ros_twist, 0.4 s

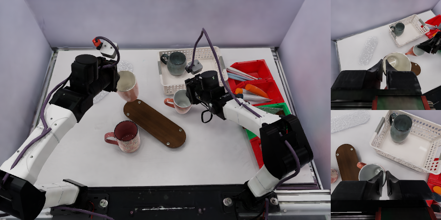R 404 -102 121, 72 42 -55, 50 -87 -1, 8. L 370 166 277, 85 -32 -41, -35 -94 0, 9. Camera -173 2 946, 52 -1 -86, -1 -100 0

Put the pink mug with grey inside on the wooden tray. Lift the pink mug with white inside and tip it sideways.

right_twist: {linear: {x: 0.017, y: -0.005, z: -0.032}, angular: {x: 0.03, y: 0.09, z: -0.04}}
right_gripper: {position: 0.000}
left_twist: {linear: {x: -0.004, y: -0.001, z: -0.002}, angular: {x: 0.00, y: 0.01, z: 0.00}}
left_gripper: {position: 0.000}
